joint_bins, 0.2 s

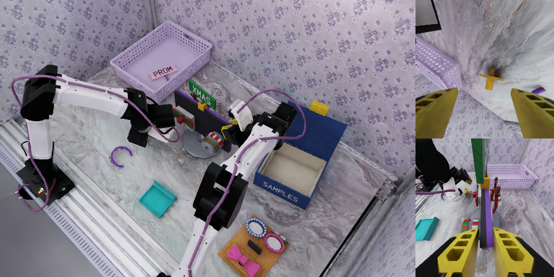R joints 9 129 117 -64 -61 -75, 449 -91 177, -1 88 -48, 100 1 1, 19. L joints -40 107 77 -60 -32 29, 321 164 80, 33 42 -84, -84 -28 -47, 82. Camera -68 -481 1057, 42 38 -82, 67 -74 -1

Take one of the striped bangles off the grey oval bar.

128 128 128 128 128 128 51 103 123 117 161 106 82 233
